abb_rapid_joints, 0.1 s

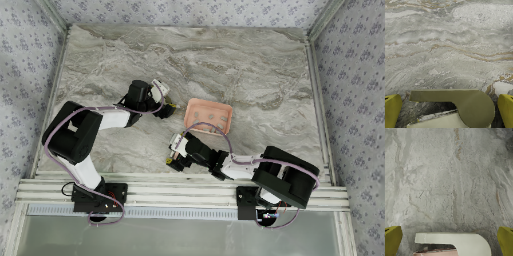R joints 62 93 25 30 -2 -1, 167 31 28, 33 72 -61, 91 -42 -1, 89. L joints -25 109 45 22 17 13, 384 83 13, 53 -55 -65, -71 -71 2, 89. Camera -31 -37 909, 31 0 -95, 3 -100 0
T_ROB_R: MoveAbsJ [62.3,93.3,25.5,30.5,-2.3,-0.6], vmax, fine, tool0;
T_ROB_R: g_MoveTo 89.1;
T_ROB_L: MoveAbsJ [-25.5,109.2,45.2,21.6,17.1,13.2], vmax, fine, tool0;
T_ROB_L: g_MoveTo 89.1;

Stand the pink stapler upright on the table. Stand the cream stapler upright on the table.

T_ROB_R: MoveAbsJ [62.5,95.0,25.6,30.6,-1.6,-0.4], vmax, fine, tool0;
T_ROB_R: g_MoveTo 87.9;
T_ROB_L: MoveAbsJ [-25.6,109.5,45.0,23.8,16.9,12.6], vmax, fine, tool0;
T_ROB_L: g_MoveTo 88.0;
